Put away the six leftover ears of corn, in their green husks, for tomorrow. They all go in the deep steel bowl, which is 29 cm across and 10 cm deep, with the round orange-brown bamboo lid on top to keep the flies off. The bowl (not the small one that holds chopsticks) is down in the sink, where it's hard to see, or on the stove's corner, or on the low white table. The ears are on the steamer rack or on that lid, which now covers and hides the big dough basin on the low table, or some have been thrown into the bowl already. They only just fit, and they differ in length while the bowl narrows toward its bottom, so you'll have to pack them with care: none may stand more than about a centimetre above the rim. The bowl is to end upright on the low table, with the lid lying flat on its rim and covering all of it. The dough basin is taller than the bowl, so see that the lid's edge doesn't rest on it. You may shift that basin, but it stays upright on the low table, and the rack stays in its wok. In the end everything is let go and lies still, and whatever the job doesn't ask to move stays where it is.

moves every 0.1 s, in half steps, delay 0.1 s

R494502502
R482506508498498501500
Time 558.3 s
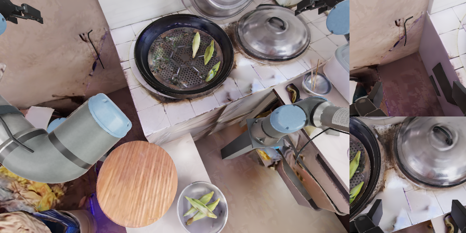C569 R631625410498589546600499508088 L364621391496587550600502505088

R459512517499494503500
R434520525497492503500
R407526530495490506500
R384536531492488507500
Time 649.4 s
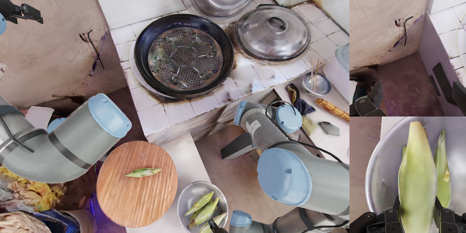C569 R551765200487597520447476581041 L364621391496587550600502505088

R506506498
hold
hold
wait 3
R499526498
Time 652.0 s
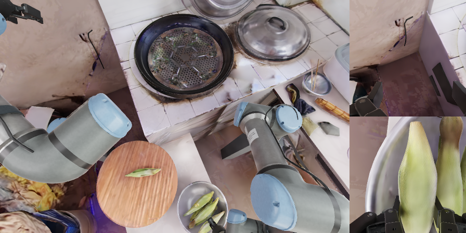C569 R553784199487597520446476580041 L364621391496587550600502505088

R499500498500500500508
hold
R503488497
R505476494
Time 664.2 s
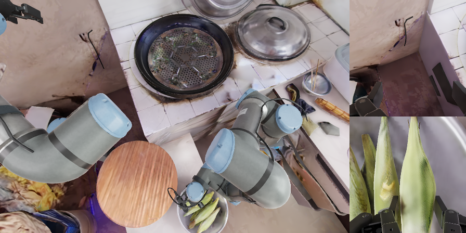C569 R531786231509598485444517581050 L364621391496587550600502505088

R501488504
R498474501
R497464503
R497474503
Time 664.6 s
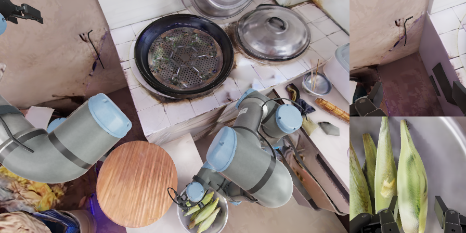C569 R531784231510599486444517581050 L364621391496587550600502505088

R499474503
R501472502
R500474500
R500486500
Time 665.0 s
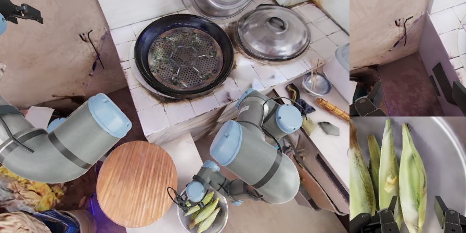C569 R531779232510599486444517581050 L364621391496587550600502505088

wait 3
R499500498
R496502493504502499500
R492504482510506497500
R487504473518508496500
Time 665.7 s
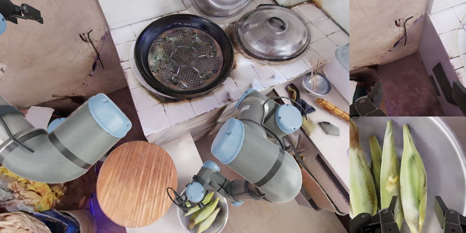C569 R531778231510599487445516582050 L364621391496587550600502505088

R484502463522508497500
R482498457525508500500
R482490451528510502500
R484482449532512502500
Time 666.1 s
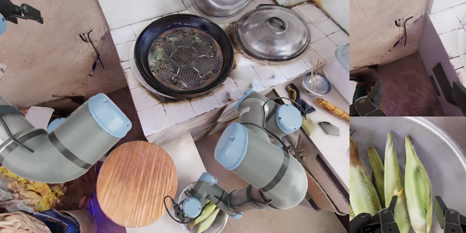C569 R528779225511599501450505586050 L364621391496587550600502505088

R483470447534512502500
R486460448533510504500
R488452449533508506500
R492444450532506509500
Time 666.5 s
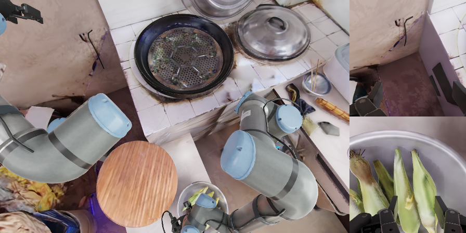C569 R526773216510597521456486589050 L364621391496587550600502505088

R494438454530506509500
R498438461526506511500
R497440465524504509500
R499448471519502509500
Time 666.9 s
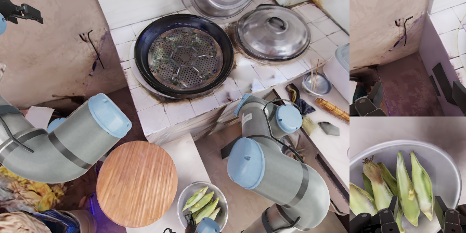C569 R525763208506592538460467586050 L364621391496587550600502505088

R500458479515502508500
R500476487508502506500
R499488492
R499496496
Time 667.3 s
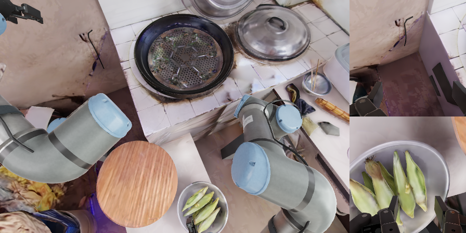C569 R525756205503589546463458583050 L364621391496587550600502505088

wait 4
R498502501503500501500
R489506506510500505500
R477514514520500510500
R465524522532500515500
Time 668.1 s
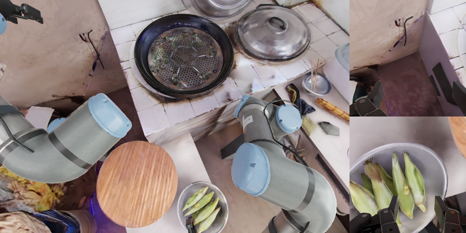C569 R523756205501587549464455582050 L364621391496587550600502505088

R454528527540500521500
R445528526546498527500
R437524526550494532500
R431520520553488536500
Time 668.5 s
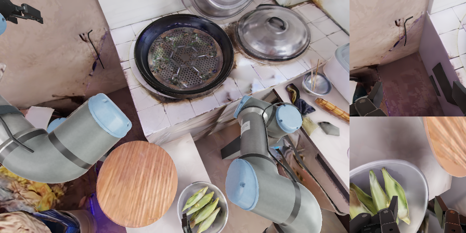C569 R515759209489572569472431567050 L364621391496587550600502505088

R426516513553482536500
R425514501553476536500
R425514488549470535500
R428516477546466532500
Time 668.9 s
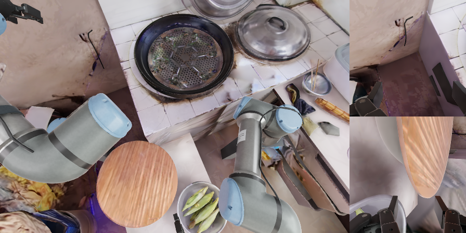C569 R501761210467541585484409538050 L364621391496587550600502505088

R433520467540462527500
R439524461534462523500
R449528458529462518500
R460530460523466514500
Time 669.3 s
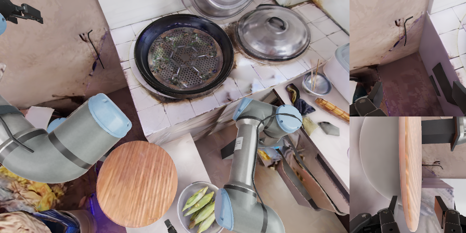C569 R489764204442513581495401512050 L364621391496587550600502505088

R470530465518470509500
R479526473513478507500
R486518483509486503500
R494512494504494501500
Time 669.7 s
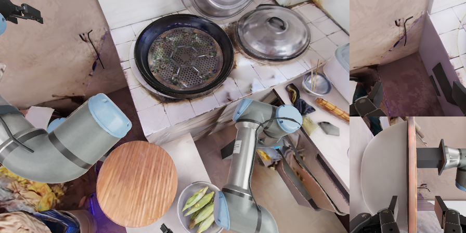C569 R484768197429501570500400502050 L364621391496587550600502505088

R499508503
R501506504
hold
hold
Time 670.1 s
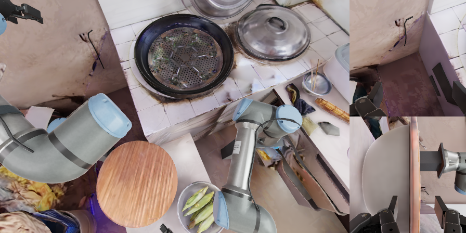C569 R483769197428500569500400500050 L364621391496587550600502505088

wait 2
R478500524
R437500572
R421500596
R448498567
R484498522
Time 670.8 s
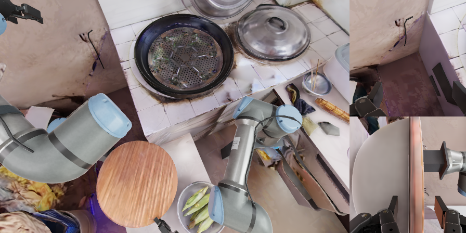C569 R474769208428500569500400500050 L364621391496587550600502505088

R498500501
hold
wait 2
R500500500500500500460
R500500500500500500460
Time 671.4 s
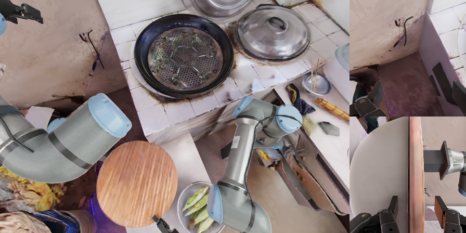C569 R473769210428500569500400500049 L364621391496587550600502505088

R500500500500500500460
R500500500500500500468
R500500500500500500482
R500500500500500500482
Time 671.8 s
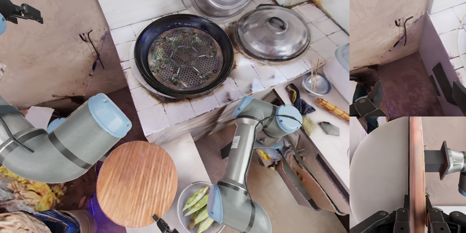C569 R473769210428500569500400500019 L364621391496587550600502505088

R500488500503500501482
R500476500
R500466500503500503490
R501466502
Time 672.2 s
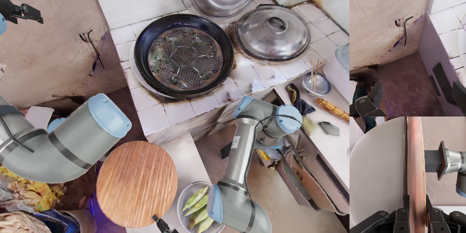C569 R473767210427499569500400499019 L364621391496587550600502505088

R500462500501500504490
R499462498501500504490
R499462498
R499466498503500501490
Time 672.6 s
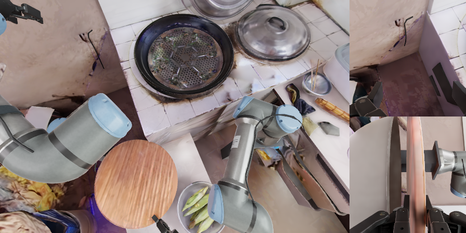C569 R473761210427497569502400498019 L364621391496587550600502505088

R500478500
R500490500
R499496498
R499496498
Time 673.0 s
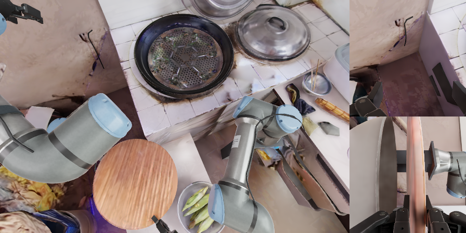C569 R473758210427496569503400497019 L364621391496587550600502505088

R500496500
hold
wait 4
R517500488
R563502455501496502490
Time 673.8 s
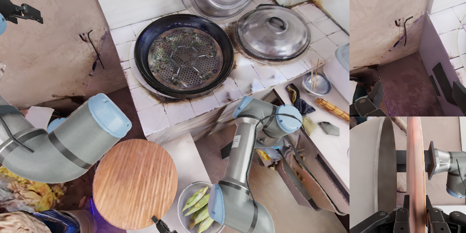C569 R473757210428496569503400497019 L364621391496587550600502505088

R633504411501490502490
R707506378501482502490
R764510372500478500490
R683504417500486500490
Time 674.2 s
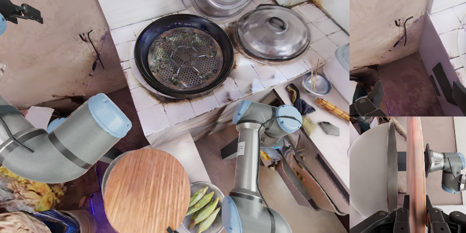C569 R499758194423495564504400497019 L364621391496587550600502505088

R702506430500484500490
R734508443500482500490
R713508449500482500490
R703504471500484500490
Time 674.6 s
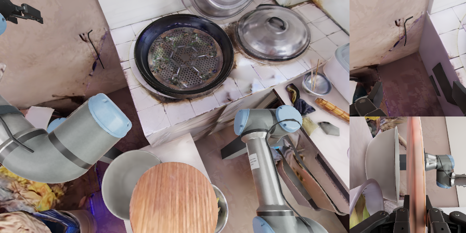C569 R539759181416495555504400498019 L364621391496587550600502505088

R704506488500484500490
R761508495501480497490
R698506510499484498490
R624504513500490500490
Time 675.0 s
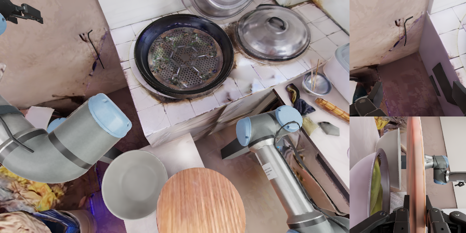C569 R577760179411496546504400498019 L364621391496587550600502505088

R555502508
R515502500
R500502500
hold
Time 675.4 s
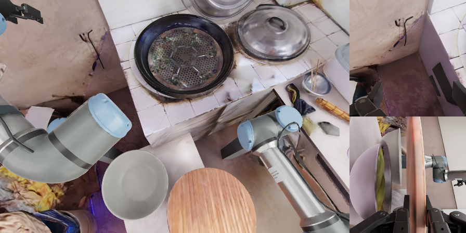C569 R588760180410496543504400499019 L364621391496587550600502505088

R499504503
R499504503
hold
hold
hold
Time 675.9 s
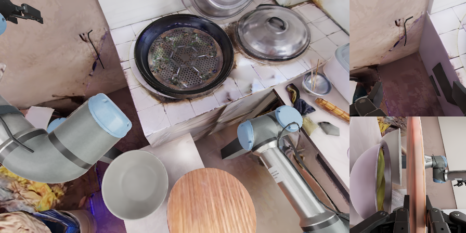C569 R588760180410495543504400499019 L364621391496587550600502505088

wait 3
R502534499
R502600499
R502628499
R500586500
R500526500
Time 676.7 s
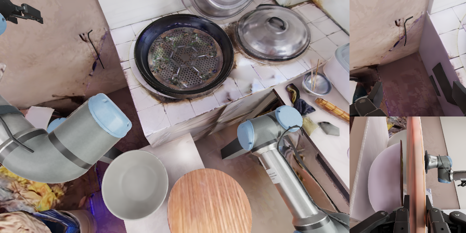C569 R588776180410495543505400498019 L364621391496587550600502505088

hold
hold
hold
R501500497499500498540
R501498497499500498540
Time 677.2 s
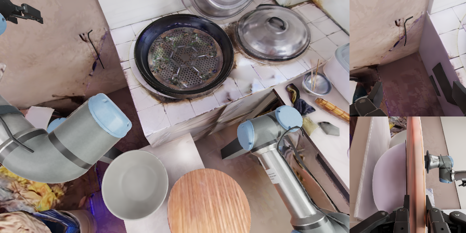C569 R588777180410495543505400498019 L364621391496587550600502505088

R502498499499500498540
R500498500500500500536
R500500500500500500524
R500500500500500500512
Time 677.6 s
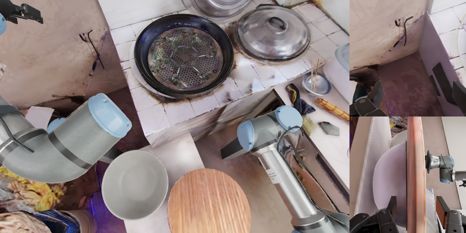C569 R588777180410496543504400498060 L364621391496587550600502505088

hold
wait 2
R510502491
R535504472
R566506452
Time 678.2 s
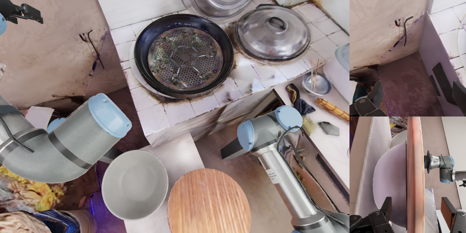C569 R589777179410496543504400498066 L364621391496587550600502505088

R585508444
R583504451
R559502469
R528502489
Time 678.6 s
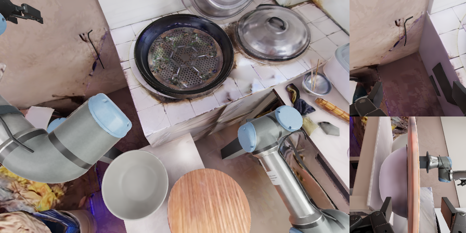C569 R603778170410496543504400498066 L364621391496587550600502505088

R506502500
hold
hold
hold
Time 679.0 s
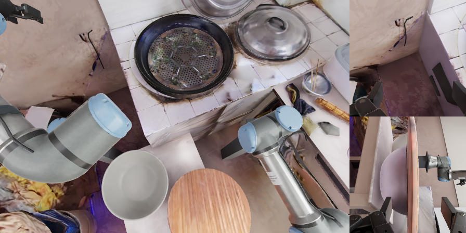C569 R605778169410496543504400498066 L364621391496587550600502505088

hold
hold
hold
hold
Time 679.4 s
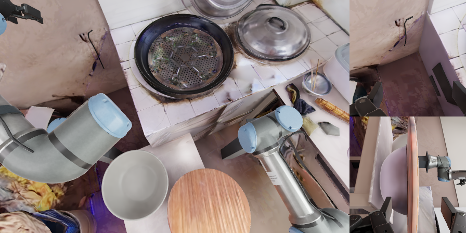C569 R605778169410496543504400498066 L364621391496587550600502505088

hold
hold
hold
hold
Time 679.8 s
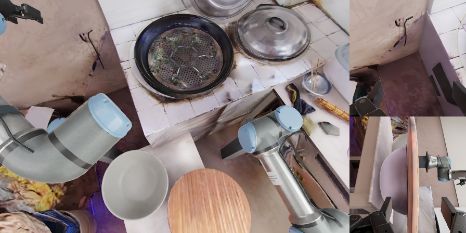C569 R605778169410496543504400498066 L364621391496587550600502505088

hold
hold
hold
